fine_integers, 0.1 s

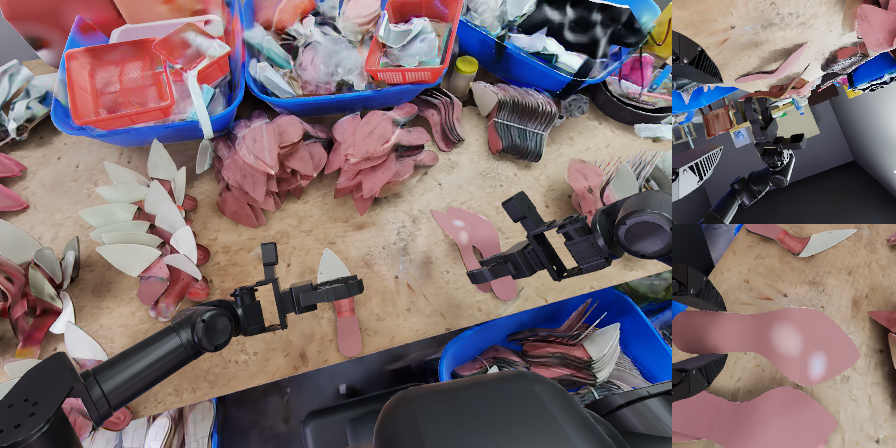R 312 -281 101, 14 44 -89, 37 -86 -36, 48. L 331 -4 164, 0 -100 0, -38 -1 92, 69. Camera 159 80 856, 41 -9 -91, -22 -97 -1
31177,-28082,10060,-26631,-4757,-3094,4792,33122,-368,16400,15536,-3064,3126,6886

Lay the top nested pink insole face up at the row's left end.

31007,-23400,11114,-24171,-4592,-3083,3436,33152,-393,16420,15515,-3079,3111,6874
